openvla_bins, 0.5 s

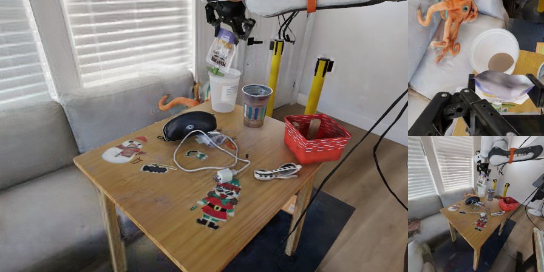R 68 -293 794, -2 34 94, 86 49 -16, 63. Camera 445, 1 -85 -52

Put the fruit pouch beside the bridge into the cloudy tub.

136 107 163 138 117 86 66
